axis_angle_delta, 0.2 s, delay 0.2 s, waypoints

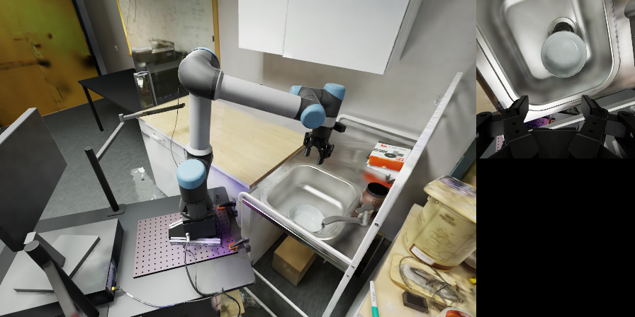R 510 -66 245, -14 -8 -99, 23 -97 5, 65. Camera -8 -753 833, 21 78 -60, 96 -26 0

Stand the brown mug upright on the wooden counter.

position: 10.2 -3.6 -3.6; rotation: 0.01 0.17 0.99 31.6; gripper: 5.2
